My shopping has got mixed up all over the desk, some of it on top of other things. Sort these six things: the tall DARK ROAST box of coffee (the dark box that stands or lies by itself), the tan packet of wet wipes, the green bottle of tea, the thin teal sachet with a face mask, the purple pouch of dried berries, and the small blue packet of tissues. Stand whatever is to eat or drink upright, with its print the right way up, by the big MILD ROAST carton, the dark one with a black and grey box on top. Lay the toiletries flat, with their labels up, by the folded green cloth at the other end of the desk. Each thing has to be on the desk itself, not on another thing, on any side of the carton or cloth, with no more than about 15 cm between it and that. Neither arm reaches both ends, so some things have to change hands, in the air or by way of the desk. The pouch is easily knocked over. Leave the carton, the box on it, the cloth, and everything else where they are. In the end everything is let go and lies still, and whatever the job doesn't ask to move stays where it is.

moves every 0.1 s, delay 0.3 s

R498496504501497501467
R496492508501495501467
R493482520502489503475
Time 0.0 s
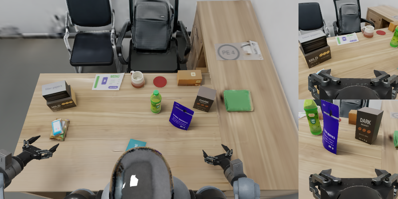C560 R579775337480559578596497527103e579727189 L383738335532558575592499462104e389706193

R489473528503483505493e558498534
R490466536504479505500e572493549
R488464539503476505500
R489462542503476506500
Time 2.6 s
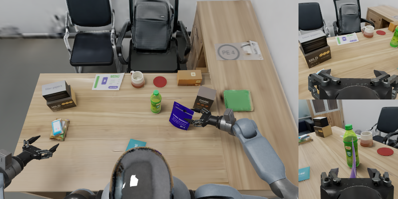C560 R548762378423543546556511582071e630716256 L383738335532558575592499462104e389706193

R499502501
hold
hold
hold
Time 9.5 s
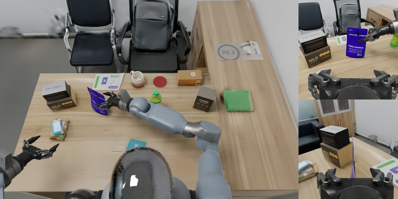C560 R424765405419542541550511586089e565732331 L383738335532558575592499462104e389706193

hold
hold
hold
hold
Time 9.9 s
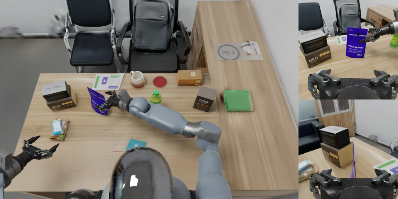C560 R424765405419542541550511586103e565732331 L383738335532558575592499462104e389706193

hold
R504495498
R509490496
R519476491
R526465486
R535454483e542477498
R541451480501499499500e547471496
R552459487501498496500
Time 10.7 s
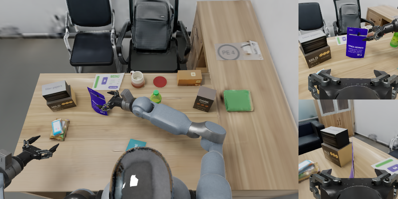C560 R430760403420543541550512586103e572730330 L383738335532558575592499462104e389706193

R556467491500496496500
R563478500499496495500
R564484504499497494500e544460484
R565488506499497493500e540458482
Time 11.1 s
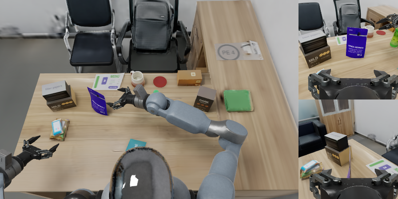C560 R450745397420546539549511587103e590720327 L383738335532558575592499462104e389706193

R566489506499497493500
R567493507498498493500
R568495508498498492500
R568497508499497493500
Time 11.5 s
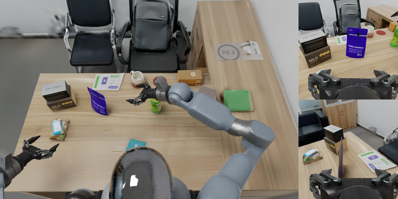C560 R476739398423554534545509589103e608706320 L383738335532558575592499462104e389706193

R569497509499498493500
R570500509499499493500e517474480
R568500508499498493500e513476483
R569503509499498492500
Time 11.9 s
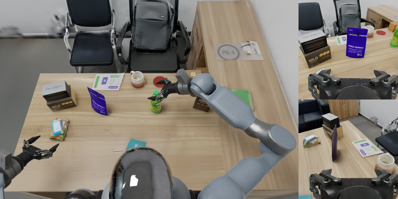C560 R507738400428564528540506591103e619694310 L383738335532558575592499462104e389706193

R568504509499498493500
R568507509499498494500
R569510509499499493500
R569512508499499493500
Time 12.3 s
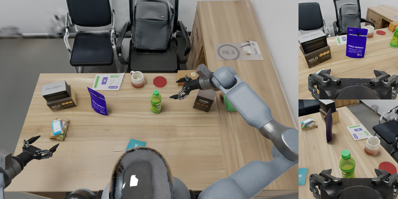C560 R531739402433571524537504593103e623687304 L383738335532558575592499462104e389706193

R568512508499499493500
R568515508499499493500
R566516508499499494500e498505504
R556516507499499495500e496506506
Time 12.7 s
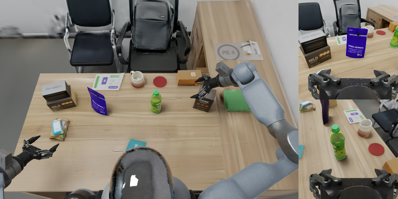C560 R558744404440578520533502594103e625685302 L383738335532558575592499462104e389706193

R547514506500500496500
R532509504500500497500
R520506502499500498500
R507503502
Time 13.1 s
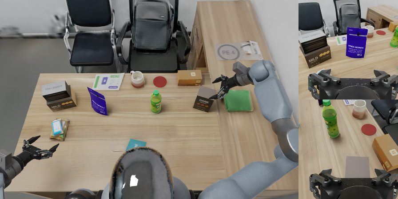C560 R583751406447583517530499595103e624686303 L383738335532558575592499462104e389706193

hold
hold
hold
hold
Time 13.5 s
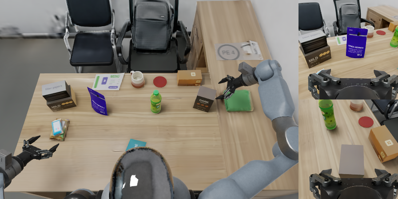C560 R591753407449584517530499595103e623686305 L383738335532558575592499462104e389706193

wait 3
R496506501
R493512502500501500500
R484526503500502500500
R478535505500503500500
R477535503
R480530502499502500500
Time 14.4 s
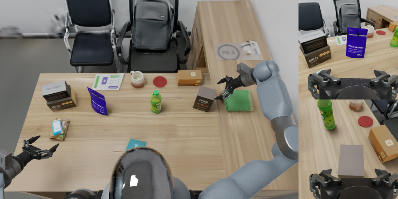C560 R589756409449584518532499595103e622687305 L383738335532558575592499462104e389706193

R488520502
R492513500
R496505501
R498502500
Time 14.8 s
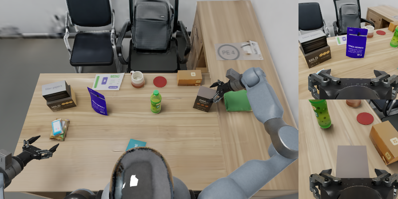C560 R581769410450584520535499594103e622691306 L383738335532558575592499462104e389706193

hold
hold
R500501500500501500460
R500501500500501500460
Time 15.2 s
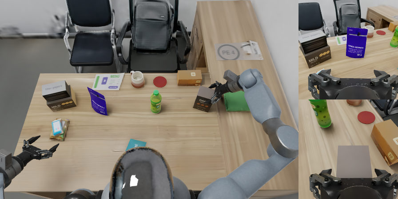C560 R580771410450584519535499594103e621692307 L383738335532558575592499462104e389706193

R500501499500500500460
R501500500500500500460
R500501500500500500460
R500501500500500500460
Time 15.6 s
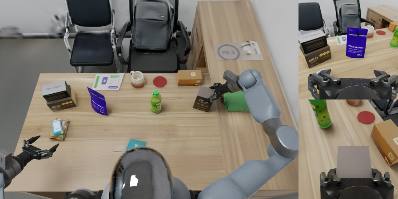C560 R579771411450584520535499594071e621692307 L383738335532558575592499462104e389706193

R500501500500500500460
R500501500500500500460
hold
hold
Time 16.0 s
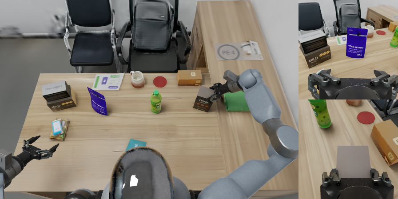C560 R579771411450584520535499594067e621692307 L383738335532558575592499462104e389706193

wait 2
R500493500
R500486500
R499466499
R498450499
R483449485502498501490
R469458468502497501490
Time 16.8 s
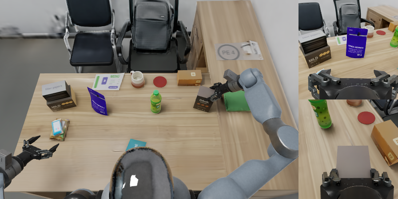C560 R580767410450585519536500593067e622690305 L383738335532558575592499462104e389706193

R457475454501495500490
R451485450501494500490
R448492448500493501490
R448492449500494501490
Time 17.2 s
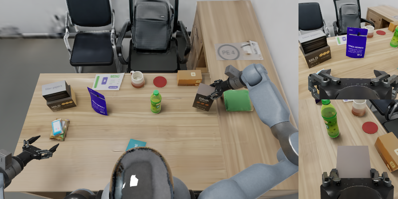C560 R573752401450584519535499594067e626686298 L383738335532558575592499462104e389706193

R444494454501494500490
R441494457501493500490
R437496464500493500490
R435497470500493500490
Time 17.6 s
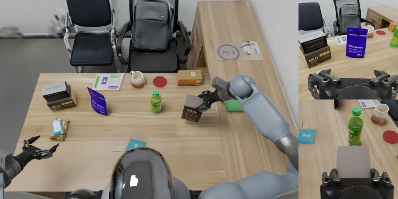C560 R553750382449584516529500596067e630685289 L383738335532558575592499462104e389706193

R431498478501492500490
R433498486501492500490
R435500497501493499490
R435502505501493499490
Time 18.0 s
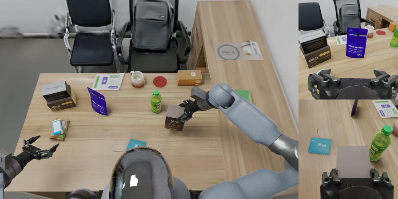C560 R528749369447584511521500598067e628684294 L383738335532558575592499462104e389706193

R438505517501494499490
R440506527500495500490
R445508537500495500490e447492548
R448507543500496501490e443490543
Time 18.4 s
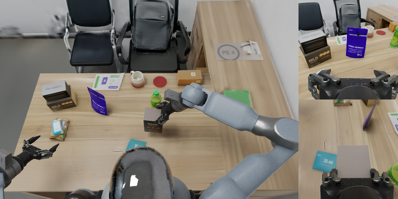C560 R500751368447584506510499599067e615676314 L383738335532558575592499462104e389706193

R456509546501497500490
R459510545501497500490
R470520534
R480527525e466507515
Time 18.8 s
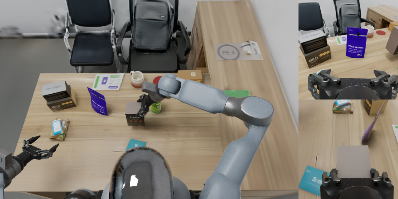C560 R476755381446584502502500600067e594674333 L383738335532558575592499462104e389706193

R492529513500500499490e480505508
R497525507
R500516504
R500510502
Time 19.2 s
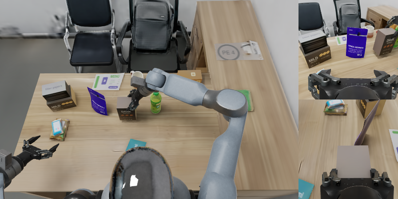C560 R465764392446584500500499600067e578677341 L383738335532558575592499462104e389706193

R499501501
Re498495500
Re498495500
hold
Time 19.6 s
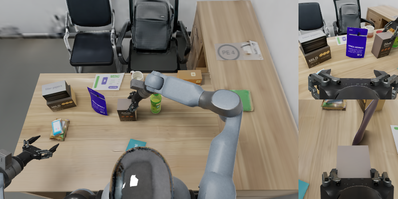C560 R464771393446584500499499600067e575679342 L383738335532558575592499462104e389706193

hold
hold
R500500500500500500537 L498505503500497500481
R500500500500500500537 L496510506500495500481
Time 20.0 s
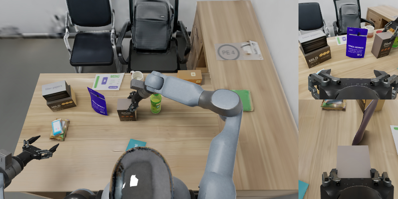C560 R464771393446584501500499600067e575679342 L383738335532558575592499462104e389707193

R500499500500500500532 L494521512500488500486e502494496
R499498500500500500514 L490530518500482500500e502495497
R502493500e500488499 L491542520500480500500
R506487501e503483497 L489545525500477500500
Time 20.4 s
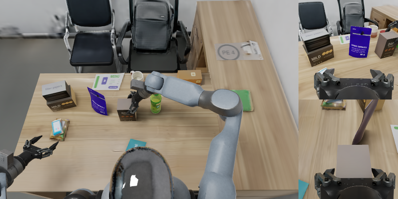C560 R465771393446584501500499600095e575678342 L381741337526558577595499469087e390708194

R515473502 L490545527500476499500e490523517
R523463500 L491542529501476499500e482519525
R533456495500503501500 L492539523500480500500
R538454487500505502500 L495533521501484500500
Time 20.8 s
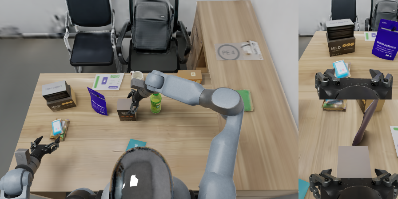C560 R466768393446584500499499600103e576674341 L373758346498558581600501502085e390714196

R543463475501508503500 L495522515501489500500e483508523
R543472466501510504500 L498514510500493499500e481494518
R545480459500510504500e557488450 L498507503499497500500
R545481460500511504500e552489444 L500503501
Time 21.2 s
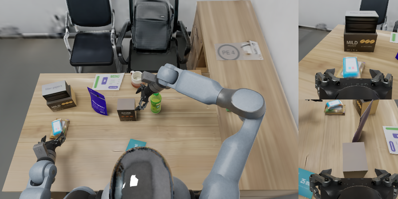C560 R480751390445584504506499600103e591665332 L369772355475557578595501530085e385723205

R550484465501513504500 L500500500
R553488468501513504500 Le492488502
R555491473501514504500 Le490486503
R556493478502515504500
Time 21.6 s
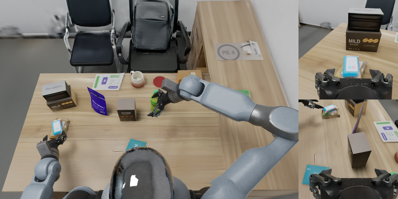C560 R500742377442580515524499597103e614663311 L368775357471557577594500535085e381721209

R558497485502516505500
R559499490502516505500
R560503498502516505500
R559506503503516505500 Le493490503
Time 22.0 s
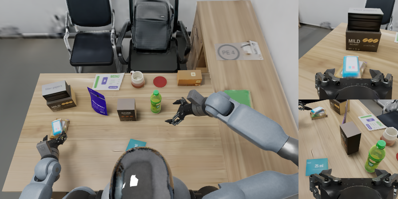C560 R528739367443576532547498588103e632674279 L368775357472557577594501534085e379718210

R560510510503516504500 Le493490503
R559512514503516504500
R554513516502515503500
R549513516502513503500e498498483
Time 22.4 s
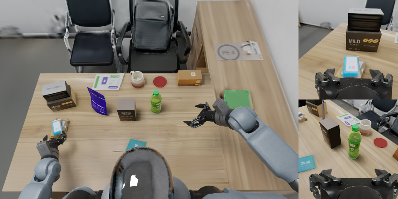C560 R550741368447571545564498577103e635686256 L368775357471557577594500535085e378717210

R533509512502509502500e499492491
R524510507500506501500
R510504503
R506501501
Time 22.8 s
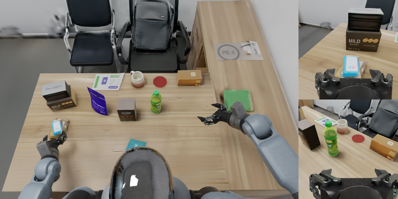C560 R569745374453567558577498564103e634690245 L368775357471557577594501535085e377716211

hold
hold
L498505505
L496509510
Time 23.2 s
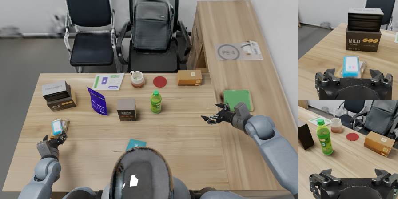C560 R573747376455567559579499561103e634689244 L368775357471557577594501535085e377716211

L492519520
L489527527
L488527526
L489524522
L492516515
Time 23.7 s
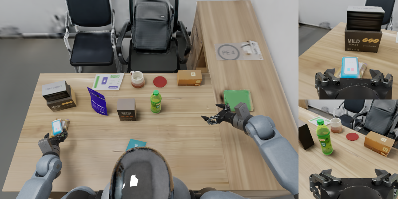C560 R573747375455567559579499561103e634689244 L367779363472557577594500534085e374717217

L494510509
L498505504
L499502501
hold
